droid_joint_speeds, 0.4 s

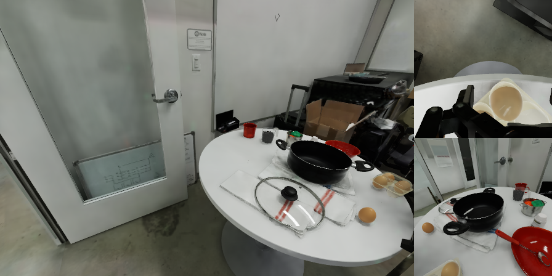R joints -49 34 5 -155 6 189 -79, 258 -245 53, 2 1 -100, -46 89 0, 84. Camera 338 711 516, 72 -52 -46, -58 -81 1

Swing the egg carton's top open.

[0.00, 0.11, 0.00, 0.05, 0.00, 0.05, 0.00, 0.00]
